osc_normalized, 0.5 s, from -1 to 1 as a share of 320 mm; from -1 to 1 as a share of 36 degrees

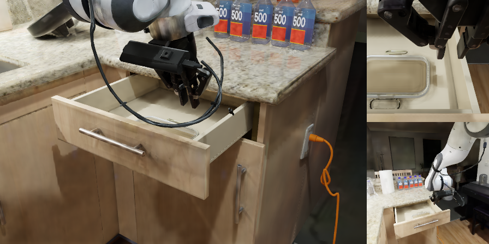R 634 35 7, 31 -4 -95, -8 -100 1, 25. Camera -39 -345 328, 78 46 -43, 51 -86 0

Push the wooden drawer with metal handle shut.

[-0.278, -0.077, -0.151, 0.007, 0.051, -0.002, 0.46]
